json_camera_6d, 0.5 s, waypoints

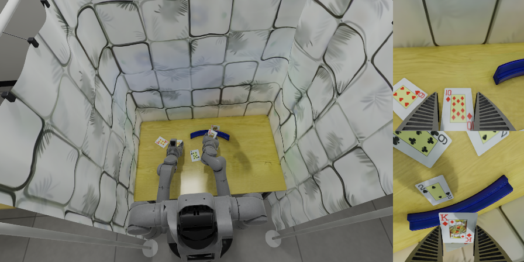R 102 36 1514, 11 -31 94, -91 -41 -3, 60. L -139 87 1570, 3 -32 95, 100 1 -3, 67. Camera 1447, -3 -49 -87
{"right": {"position": [0.102, 0.036, 1.514], "rotation": [-0.400, 0.856, 0.329, -0.910, -0.414, -0.031], "gripper": 0.060}, "left": {"position": [-0.139, 0.087, 1.570], "rotation": [-0.004, -0.948, -0.317, 0.999, 0.007, -0.033], "gripper": 0.067}}

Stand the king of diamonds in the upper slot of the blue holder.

{"right": {"position": [0.126, 0.027, 1.503], "rotation": [-0.882, 0.410, 0.230, -0.443, -0.889, -0.116], "gripper": 0.049}, "left": {"position": [-0.139, 0.087, 1.570], "rotation": [-0.005, -0.948, -0.317, 0.999, 0.005, -0.032], "gripper": 0.067}}
